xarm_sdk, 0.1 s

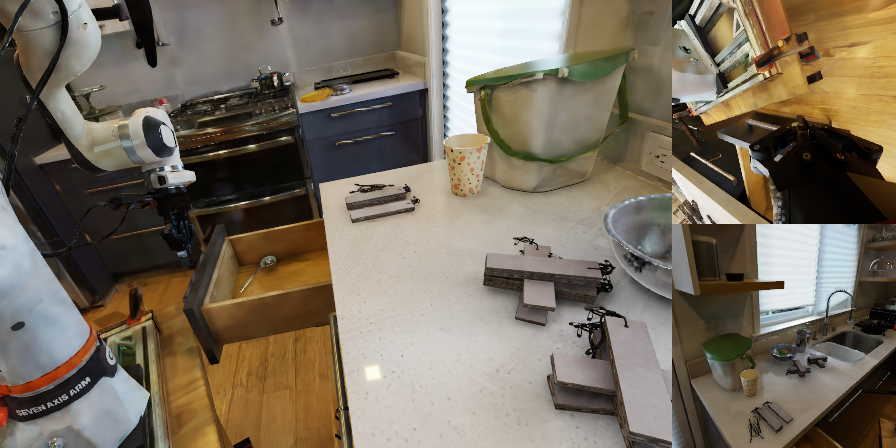R 186 296 -65, -14 -40 -91, 35 83 -42, 0. Camera 241 -516 369, 33 80 -49, 87 -46 -17
arm.set_servo_cartesian([186.1, 295.6, -65.4, -155.0, 1.2, 157.6])
arm.set_gripper_position(1)

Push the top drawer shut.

arm.set_servo_cartesian([216.8, 281.6, -79.2, -155.3, 2.3, 157.4])
arm.set_gripper_position(0)
